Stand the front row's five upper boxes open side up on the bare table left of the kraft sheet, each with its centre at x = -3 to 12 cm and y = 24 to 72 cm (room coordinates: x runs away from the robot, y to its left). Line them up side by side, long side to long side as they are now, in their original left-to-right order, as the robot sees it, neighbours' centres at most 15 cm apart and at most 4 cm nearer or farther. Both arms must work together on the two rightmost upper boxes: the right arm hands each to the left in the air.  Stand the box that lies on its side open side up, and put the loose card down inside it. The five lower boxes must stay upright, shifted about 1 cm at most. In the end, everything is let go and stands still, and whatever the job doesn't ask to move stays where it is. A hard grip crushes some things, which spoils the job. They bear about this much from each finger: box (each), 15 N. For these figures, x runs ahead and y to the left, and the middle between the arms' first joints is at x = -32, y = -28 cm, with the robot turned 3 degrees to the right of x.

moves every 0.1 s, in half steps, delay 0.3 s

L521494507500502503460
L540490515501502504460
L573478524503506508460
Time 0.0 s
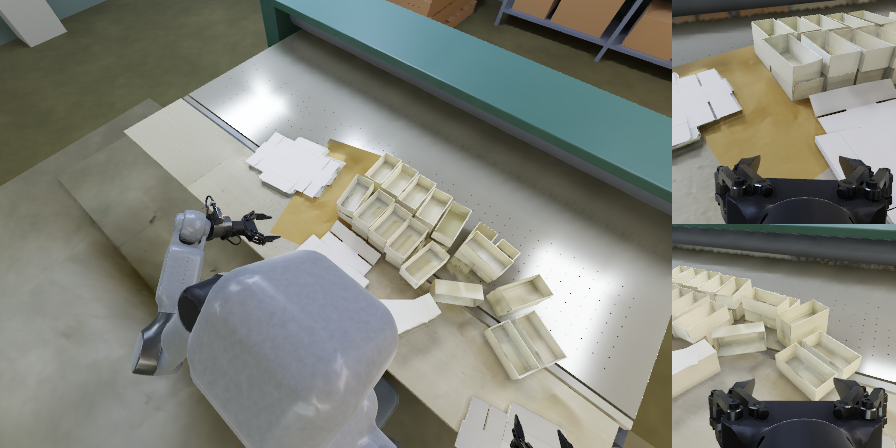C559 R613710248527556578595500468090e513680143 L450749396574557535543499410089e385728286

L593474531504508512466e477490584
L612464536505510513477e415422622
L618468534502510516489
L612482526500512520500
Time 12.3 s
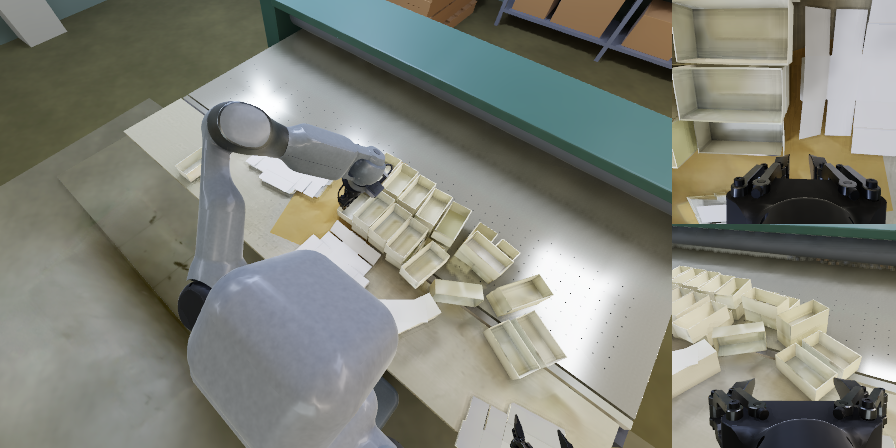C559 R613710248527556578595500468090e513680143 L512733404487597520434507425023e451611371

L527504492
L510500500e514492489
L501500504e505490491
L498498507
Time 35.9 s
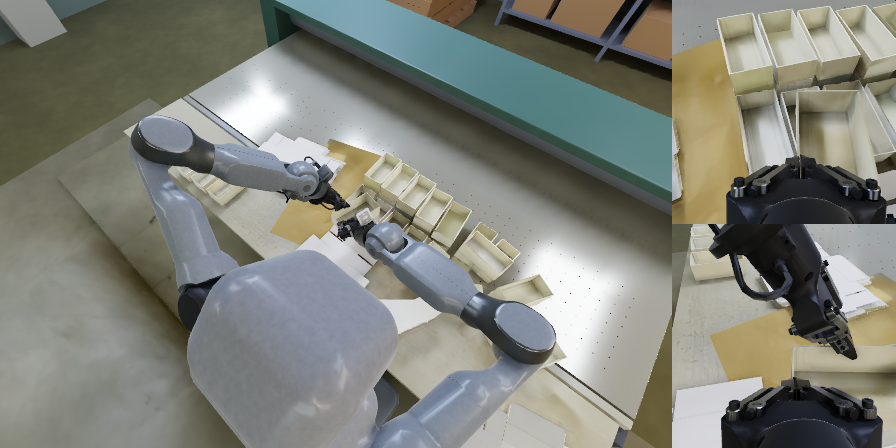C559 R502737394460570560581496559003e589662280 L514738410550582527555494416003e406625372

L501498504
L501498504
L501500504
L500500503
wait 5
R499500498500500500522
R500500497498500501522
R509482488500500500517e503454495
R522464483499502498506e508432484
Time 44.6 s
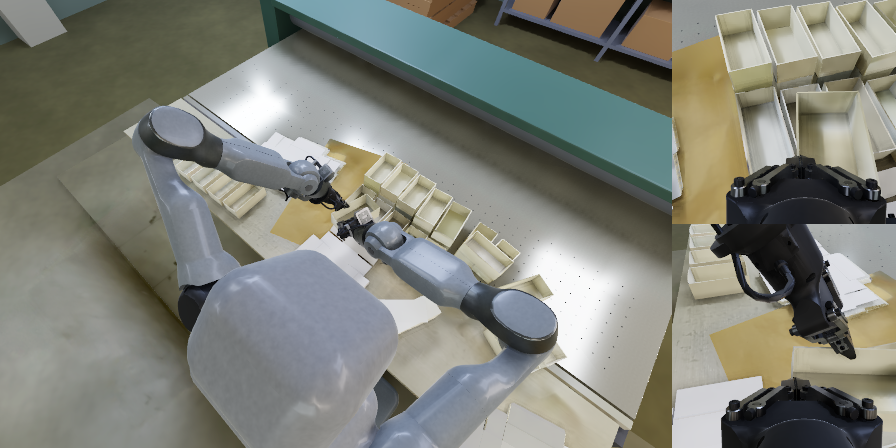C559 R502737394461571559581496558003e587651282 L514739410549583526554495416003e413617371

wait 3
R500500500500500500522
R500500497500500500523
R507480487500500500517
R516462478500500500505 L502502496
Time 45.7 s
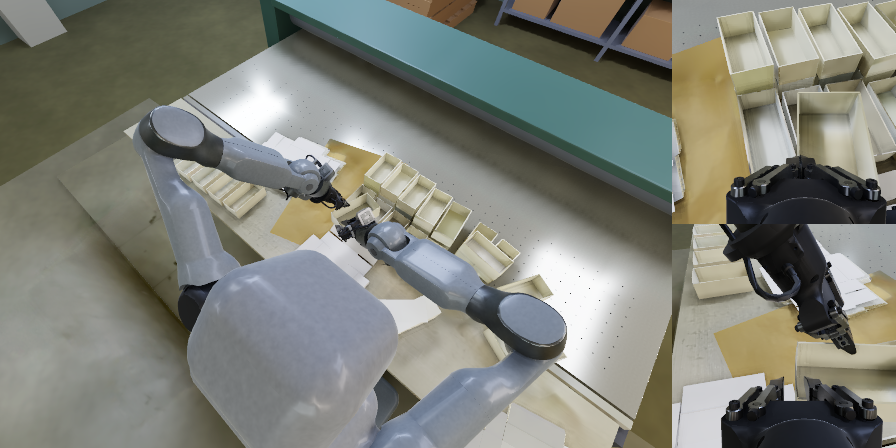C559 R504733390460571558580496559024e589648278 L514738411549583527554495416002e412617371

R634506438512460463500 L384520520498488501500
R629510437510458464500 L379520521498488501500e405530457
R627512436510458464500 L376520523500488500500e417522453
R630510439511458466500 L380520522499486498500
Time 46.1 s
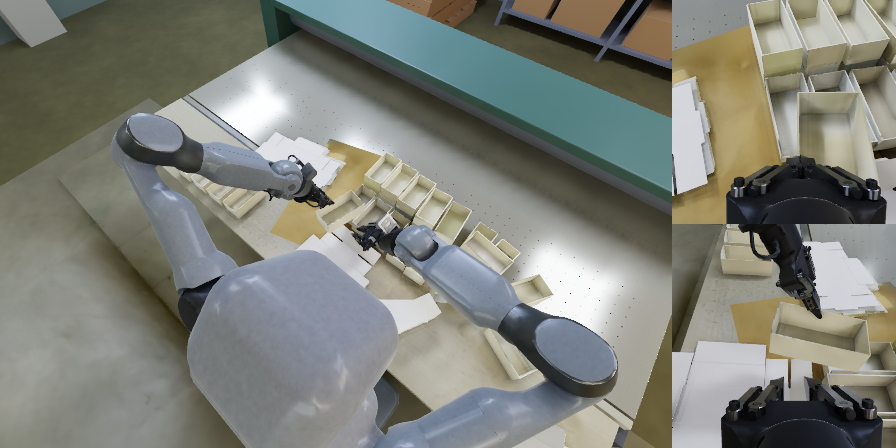C559 R519726377459574553564482575024e594635264 L497741415547583530559496419002e401619366

R630510439511460466500 L377518525500486500500
R630510439510460464500 L371520530500488500500
R626510437510458464500e514502430 L368522530498488501500
R627510439511458466500e516512429 L369520531500486503500
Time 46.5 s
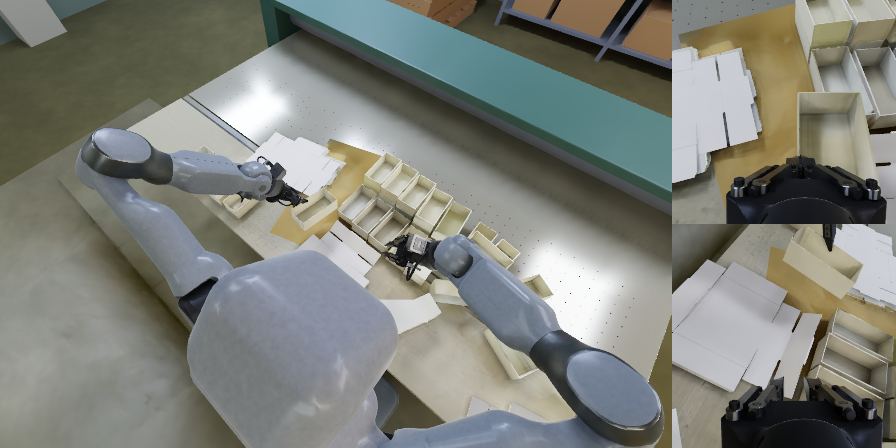C559 R542729363461580545528464589024e596628249 L473744421545583534565496424002e387621358

R624510438510458467500 L371518530501486502500
R626510437510458467500 L371520530501488502500e486500485
R624508438511458466500 L377534528501488502500e483516495
R623510437511460466500 L387546528501488502500
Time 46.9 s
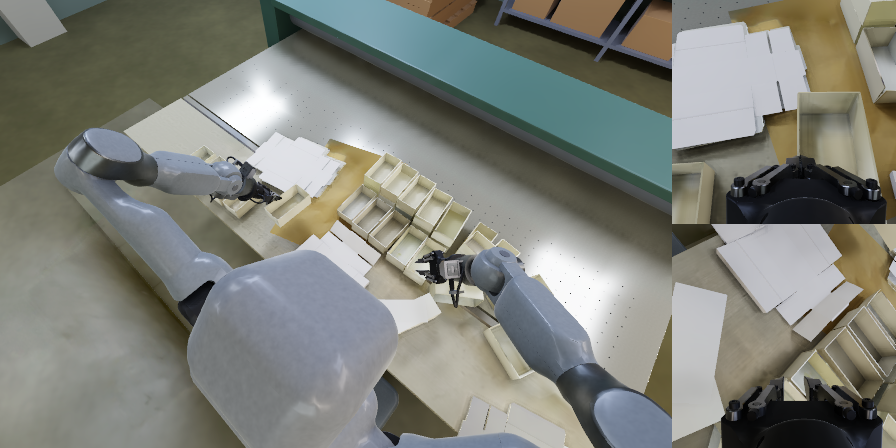C559 R566733350469587539486455588024e599628236 L448748427542582538571496430002e385617353

R620510436510458467500e511540423 L423566515498492501500
R620510436511458469500e510548421 L455576507
R617512439514460469500 L483564498
R615516436511458469500 L489546499
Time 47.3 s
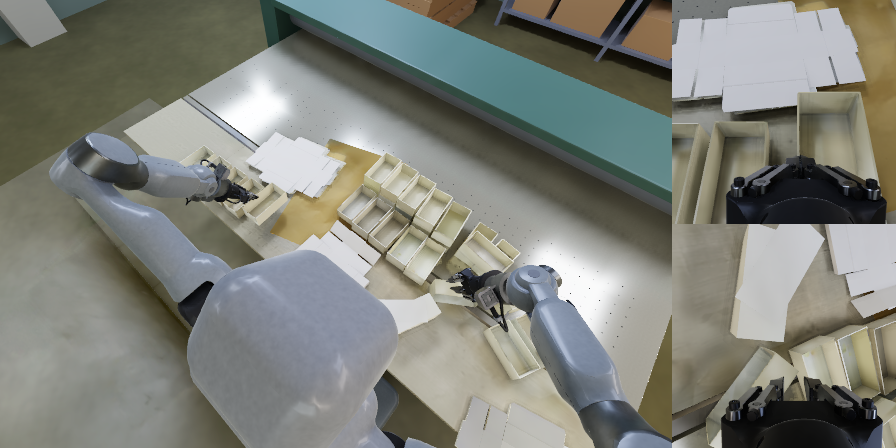C559 R589735336479591536446459573024e600630224 L426755432538582542576498435002e383620352

R596520448508456465500e483456488 L497522502500498500510
R589526458506454459500e492484486 L500510500500498500510
R546532487507456467500 L500502500500500500507
R519540505508460471500 L500502497
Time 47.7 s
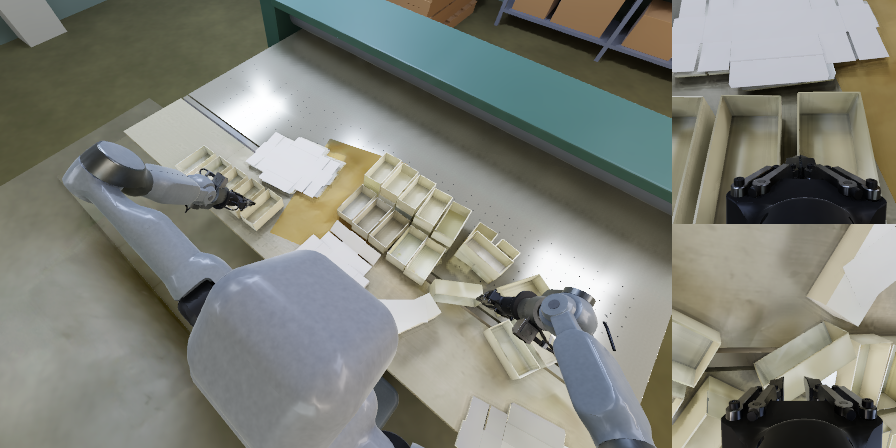C559 R611739324488591539417469547024e599632214 L422766433538582542577497436003e381628356

R500538510507470479500e500486526 L500502497
R491532505502478486500e496478531 L500504497
R496516498498488491500 L500502497
R497502502
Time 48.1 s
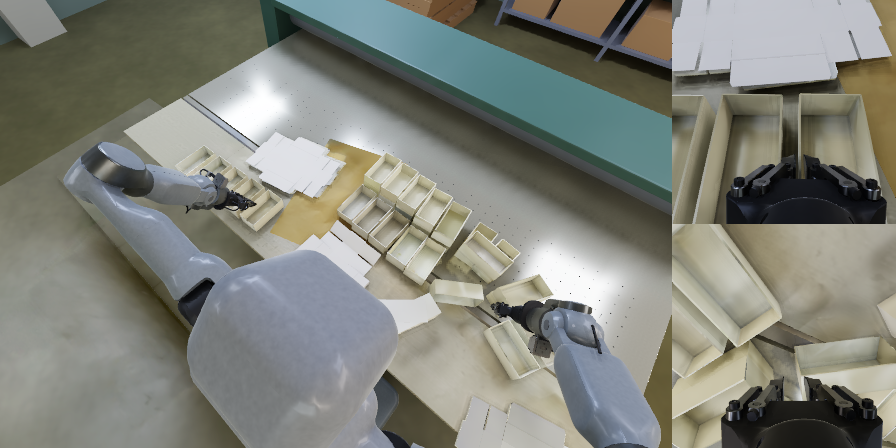C559 R621745322499590543402490518024e599631214 L422766433538582542577498436011e380629356

hold
hold
hold
R496520511501498502500 L493482491
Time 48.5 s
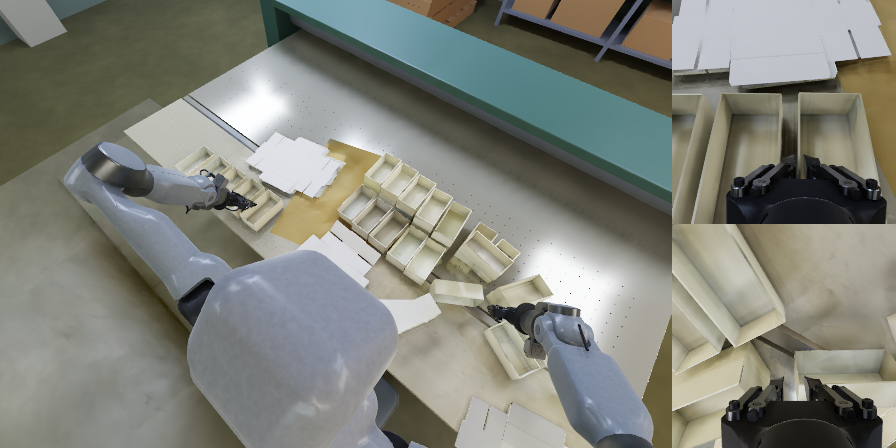C559 R620748323500590544401495511024e599629217 L422766433538582542577497436011e381628356

R496540521504498502500 L486462483
R493566531505498503500 L475436471
R493578536507498505500 L474420460
R493578533 L479412450500500500540
R495570532503500500500 L491414443500500500540
R497552528 L497434451498500501540
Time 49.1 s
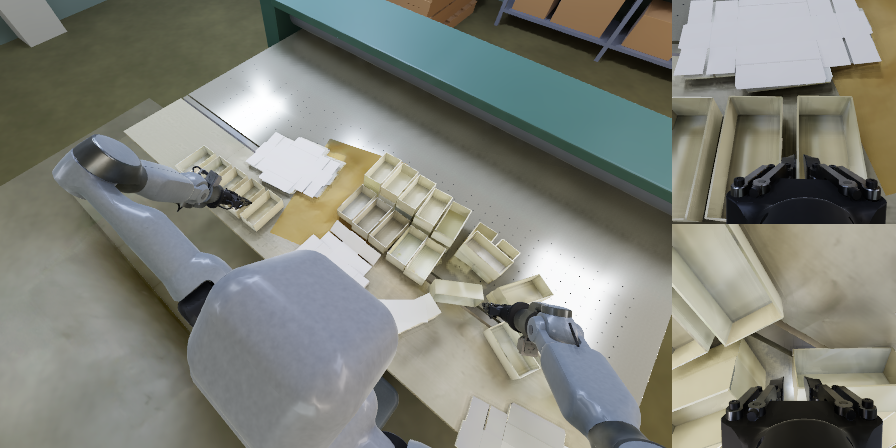C559 R620757328498588548401493509024e601633222 L418757429538582542577497436011e383619352

R495542519503500500500 L502454463500500500540
R500522513503500500481 L503478478499500498535
R499512506500500500481 L501494492499498498522
R501502504500500500487 L500502497500498500508
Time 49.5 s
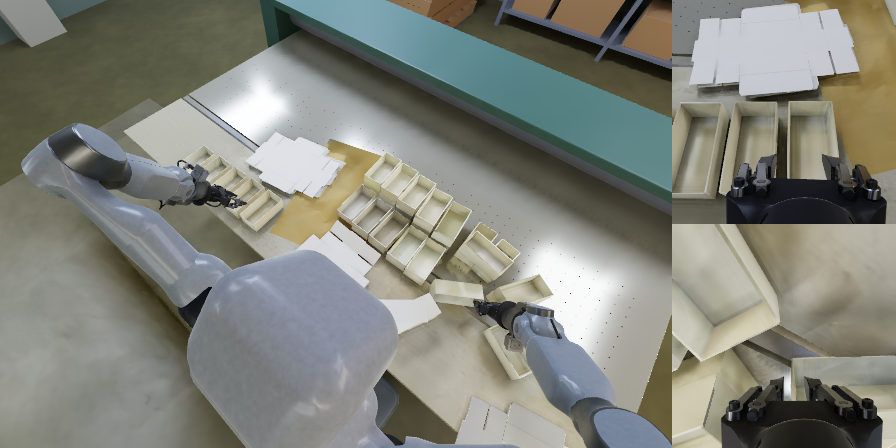C559 R619768334498586550401492509024e603640231 L416741420538582543577498436060e388604342

hold
R500486503500504503500
R500470503499508508500
R501448504500512510500
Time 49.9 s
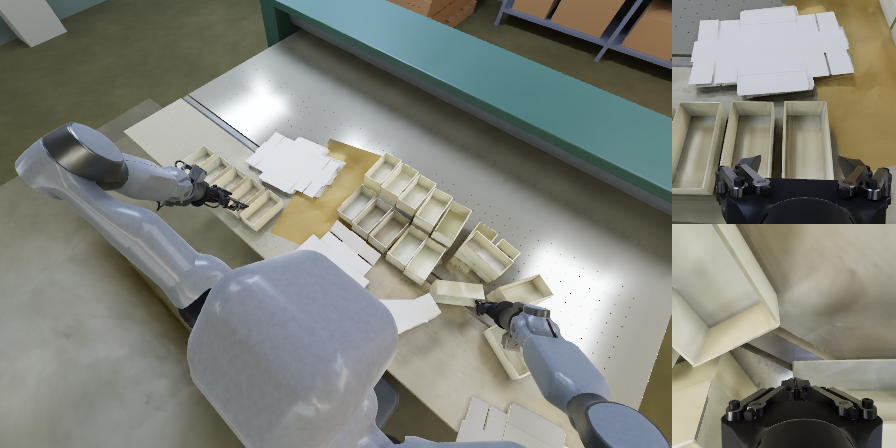C559 R619771335498586551401492508002e603641232 L416739418538582542577498436088e389601340

R504436505500514510500
R500432503500516513500
R496434501500518516500
R485452491499522518500
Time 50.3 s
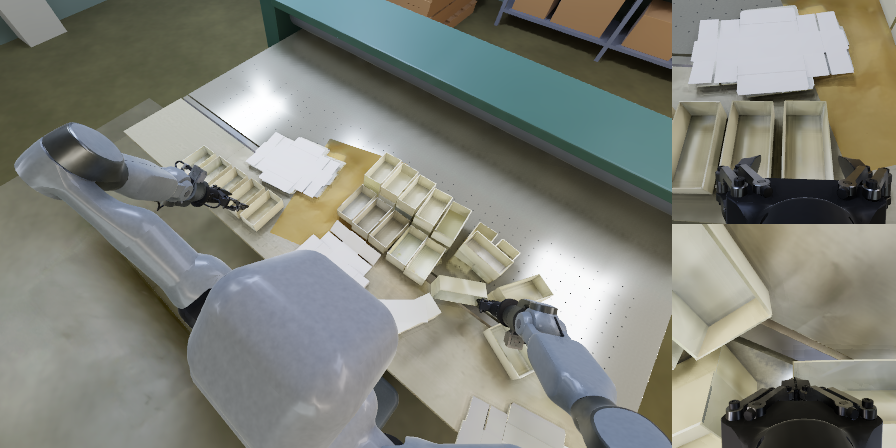C559 R619765335496587549402487515002e603639230 L416739418538582543577498436088e389601340

R475466484499526521500
R470478478498524520500e492480476
R471478479499522518500e491476482
R485488487497512510500
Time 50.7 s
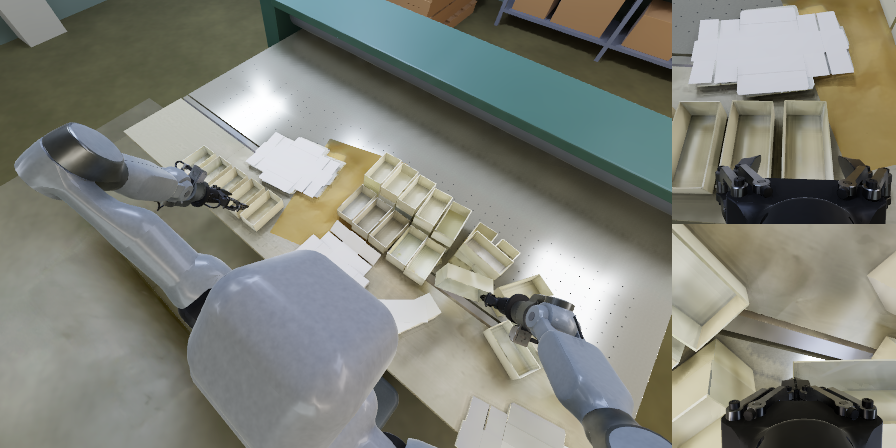C559 R616755333492587549408475530002e602635225 L416739418538582543577498436088e389601340

R495494497
hold
hold
hold
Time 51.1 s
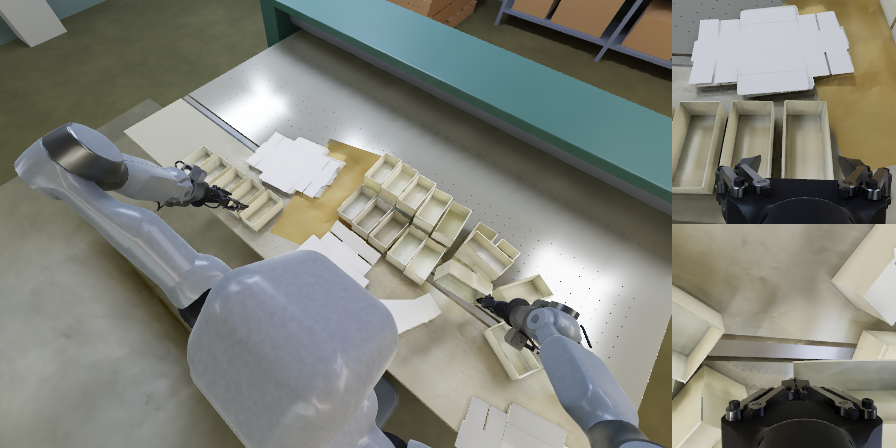C559 R612752330489587549415466541002e600632221 L416739418538582543577498436088e389601340

R492498493499506508500
R486500488498514517500
R477500477494528528500
R469500471493536536500e496492485
R463500468492538542500e495492484
R462502461490540543500
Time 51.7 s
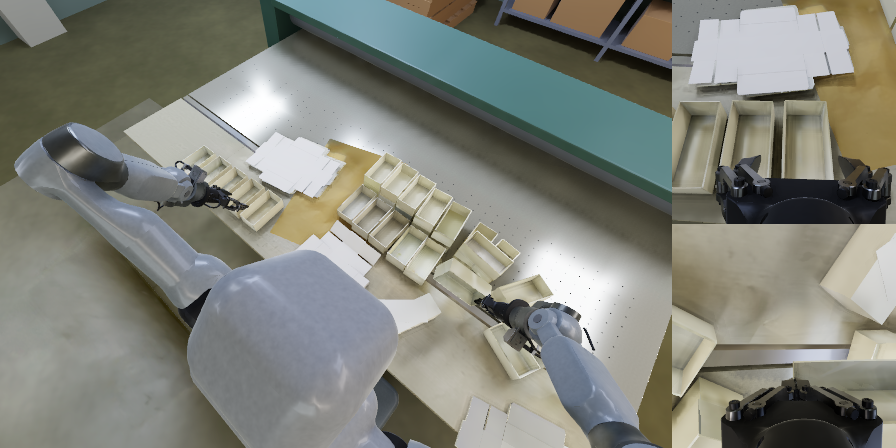C559 R610751329485586548422460548002e600632220 L416739418538582543577498436088e389601340

R462500464492542545500
R459502464493542546500
R459502464492542545500
R458502462490542546500
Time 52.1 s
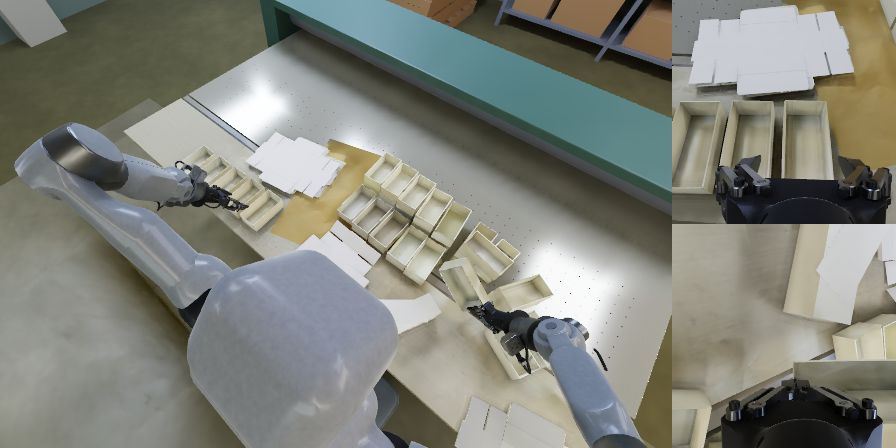C559 R602751323473583549455444569002e600632216 L416739418538582543577498436088e389601340

R459500464493542546500
R459500464492542545500
R458502462490542546500
R457498465493542546500e487544421
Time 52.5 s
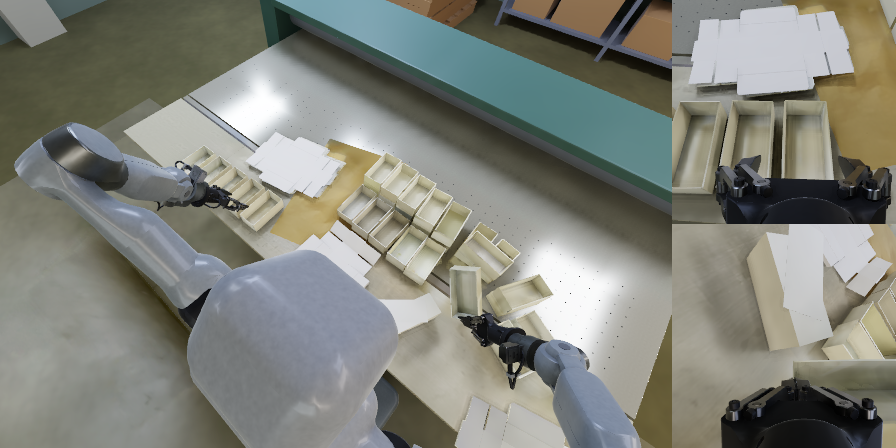C559 R594751316463575554498441581002e599634209 L416739418538582543577498436088e389601340

R459500464493544546500e482558405
R455496469494544548500
R455496469494542548500
R458496469493544546500e453570397
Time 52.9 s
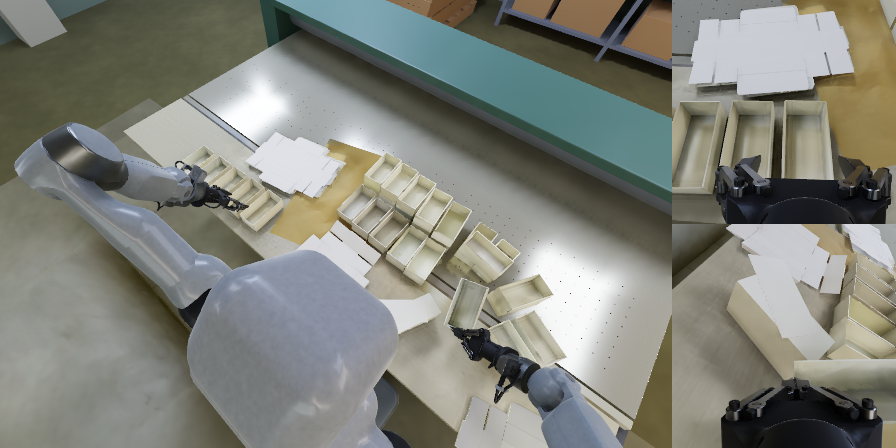C559 R587751309457566562541453578002e597638198 L416739418538582543577498436088e389601340

R457498470493544546500e468514443
R452490484498540550500
R474504480495520527500
R488520479491502505500e521442572
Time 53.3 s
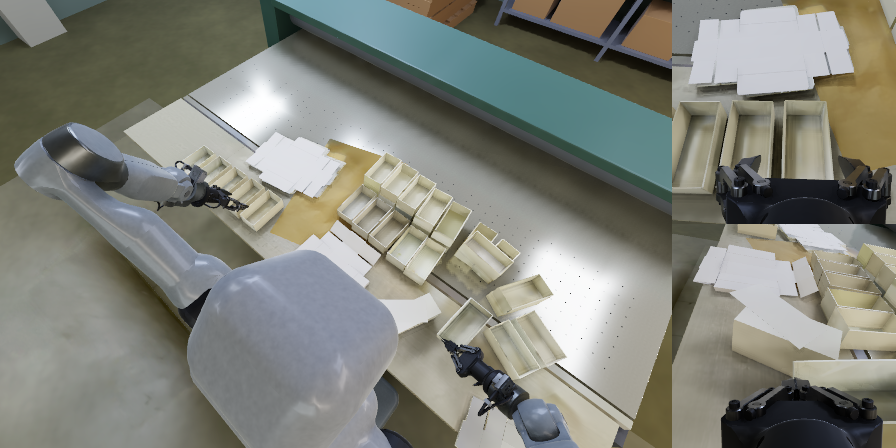C559 R579752302458556572576478561002e591646183 L416739418538582543577498436088e389601340

R491512489e510474535
R493504495
R496500498
hold
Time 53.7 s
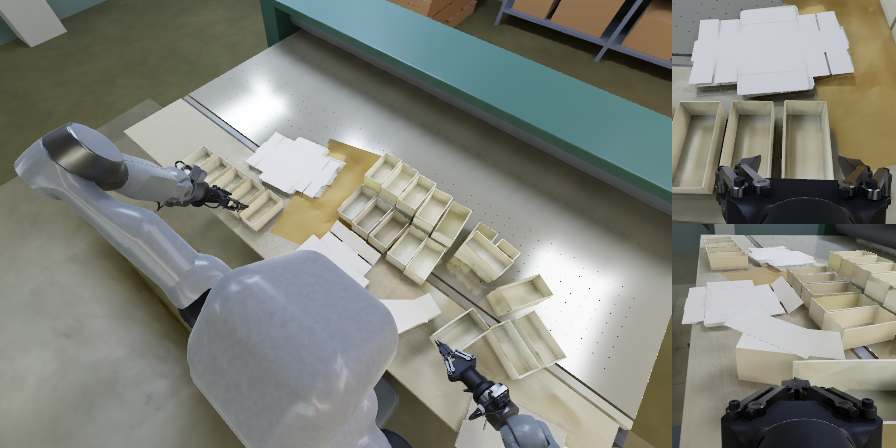C559 R575751300460550577586492550002e594637192 L416739418538582543577498436088e389601340

hold
R496516498500498503500
R493530498498496507500
R496546495496496508500e499586453
R499552496497498510500e496596450
R504538502503504508500
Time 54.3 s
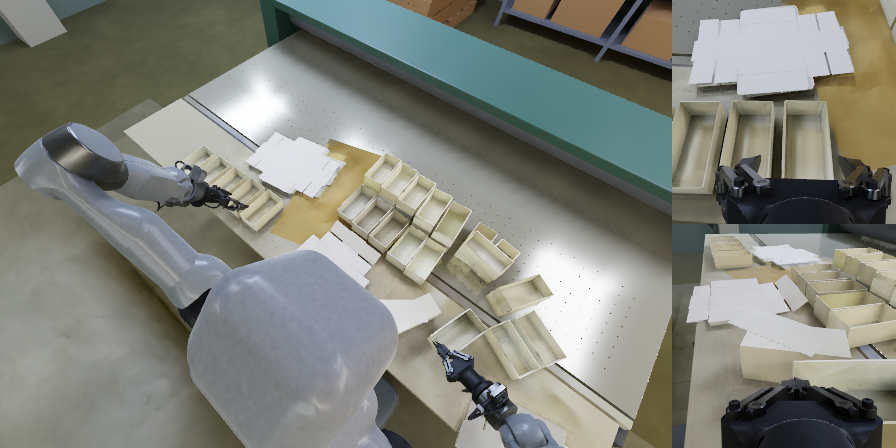C559 R574753299458550575585494552002e594638192 L416739418538582543577498436088e389601340

R503538498
R500526497497500500520e503520500
R502514496497500500520e496518488
R504502499502502499515
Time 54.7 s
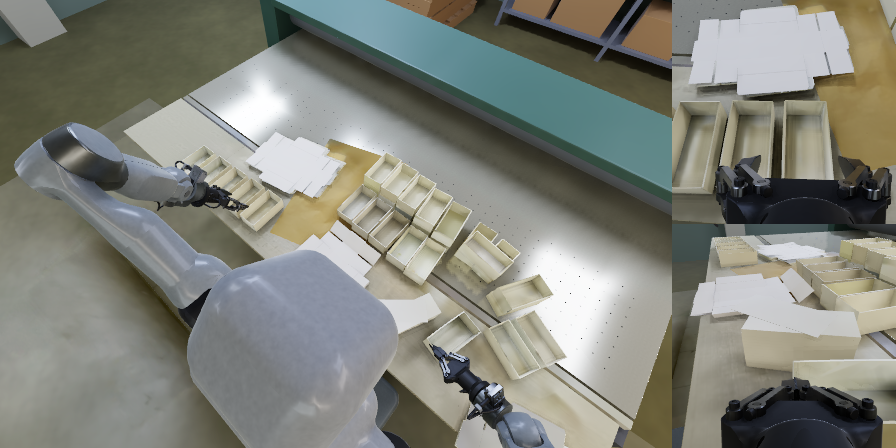C559 R573761299454549574585498553002e595651188 L416739418538582543577498436088e389601340

R503502498500500500505
hold
R504500499
R504502499
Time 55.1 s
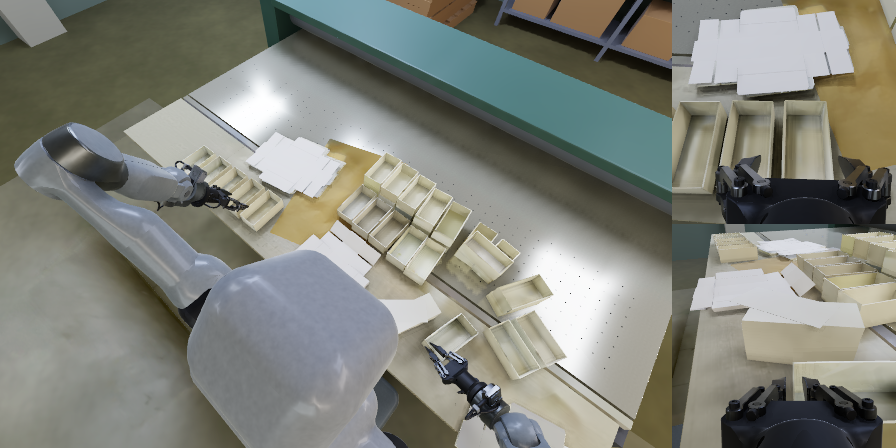C559 R573764299454549574585499553021e595653187 L416739418538582543577498436088e389601340

hold
hold
hold
hold
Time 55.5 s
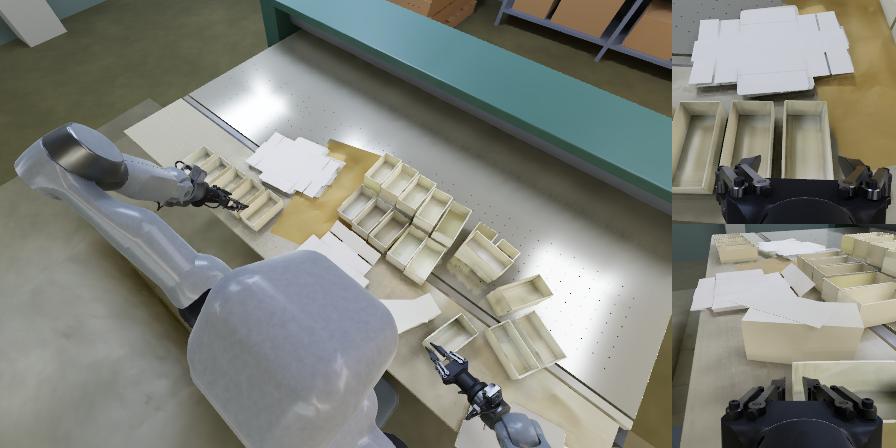C559 R573764299454549574585499553021e595653187 L416739418538582543577498436088e389601340

R500478500498496494500
R500458500494492489500
R491428517494486479540
R484418525491478469540e480460478
R467420539488470461540e503436520
R457440536481464456539
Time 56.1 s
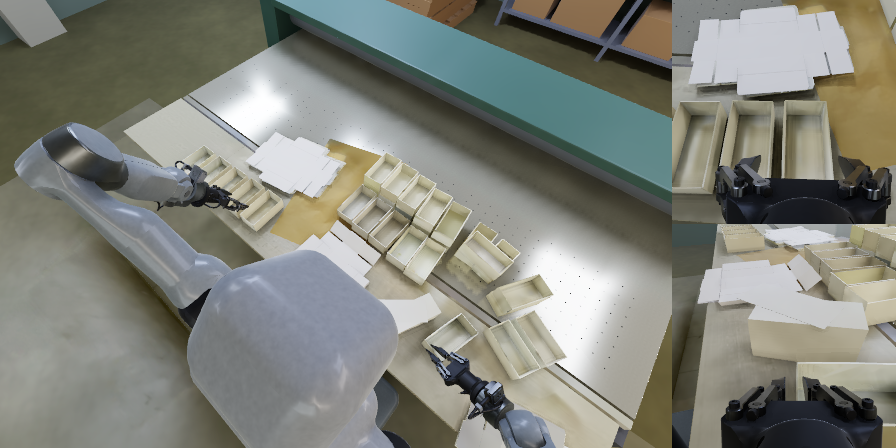C559 R573761297453557568582498558027e592652182 L416739418538582543577498436088e389601340

R445456533480464458527
R439466525477462457515
R436468522475460459500
R440470524474460457500
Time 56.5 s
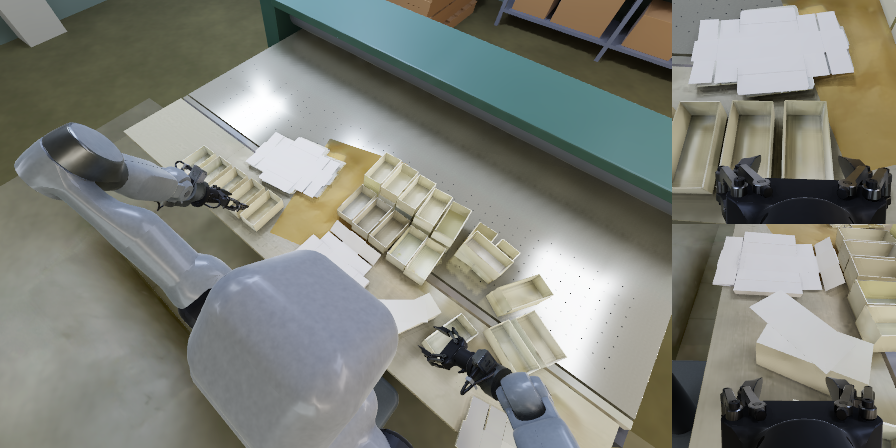C559 R567749303460575552567486572079e591641187 L416739418538582543577498436088e389601340

R443470524475462456500e478398654
R443470524475462456500e458404657
R435476528475460459500
R435482533474460457500
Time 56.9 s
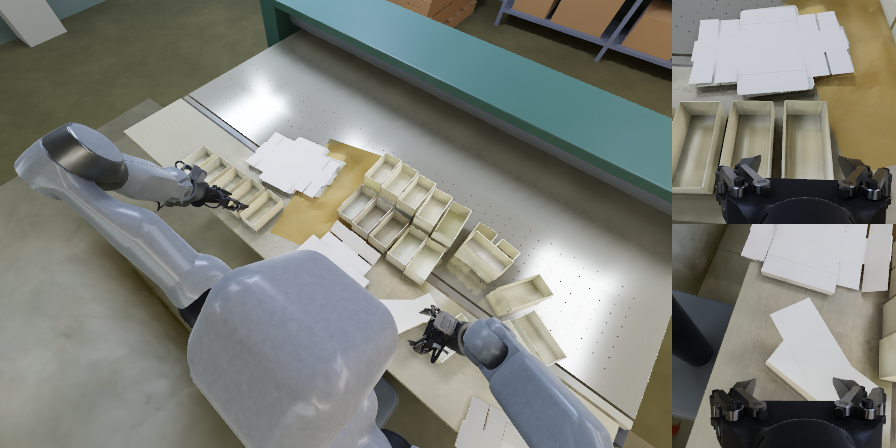C559 R557742309476592529543483589088e592618213 L416739418538582543577498436088e389601340

R431500544478464459500
R425514554480466462500e370460688
R437522539483474472500e387480647
R455518533488482479500
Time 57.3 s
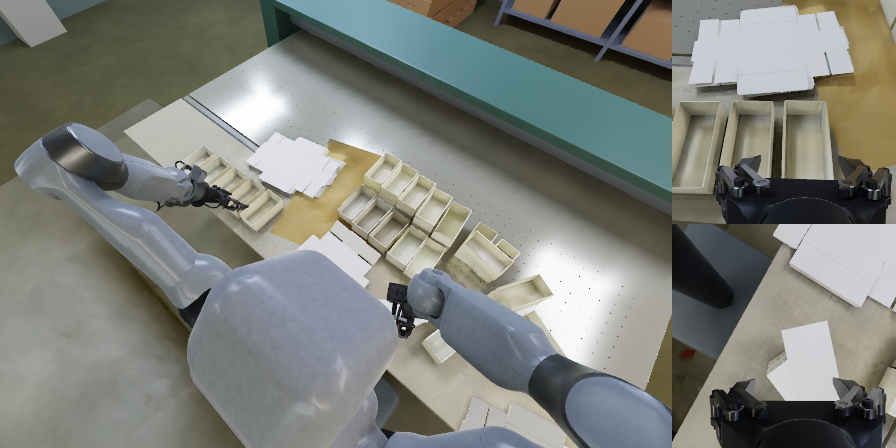C559 R545737315500600510517491598088e580603246 L416739418538582543577498436088e389601340

R478512514493492491500
R492506506
hold
hold
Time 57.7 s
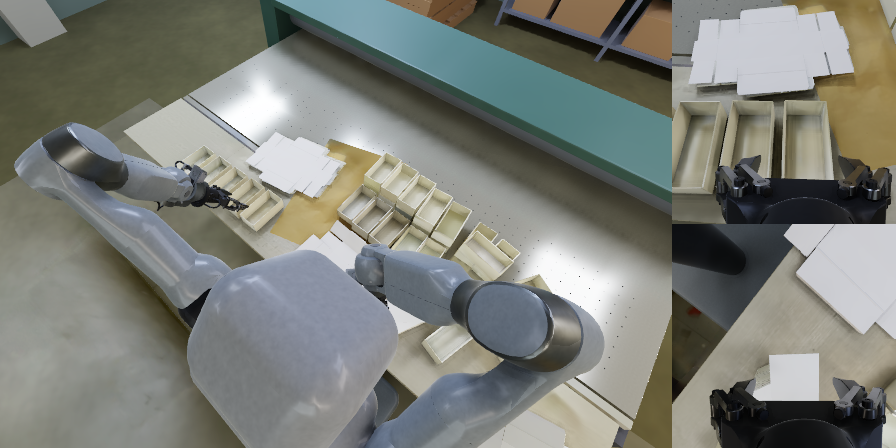C559 R534740323516599501501499600088e562598271 L416739418538582543577498436088e389601340

hold
R507522499
R510544500
R513564497
R515572496
R511560494
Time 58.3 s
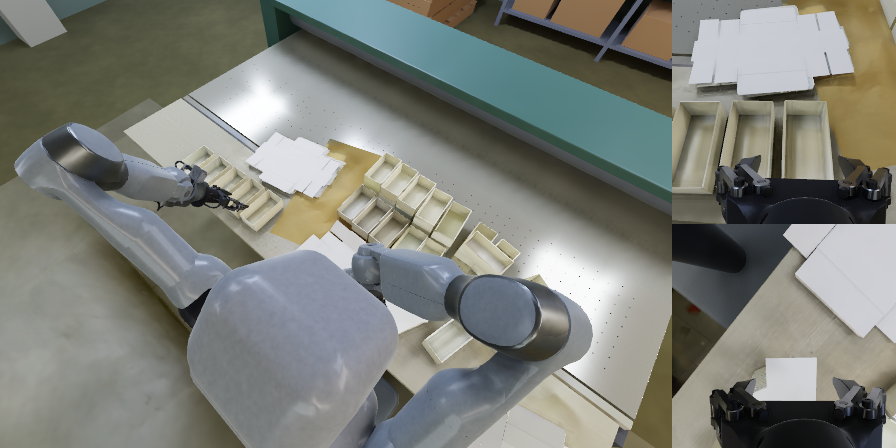C559 R535743324517599501500499600088e561600275 L416739418538582543577498436088e389601340

R506546495e521540524
R504526499500502500473e517528512
R499512498500502500473
R500502500500502500481
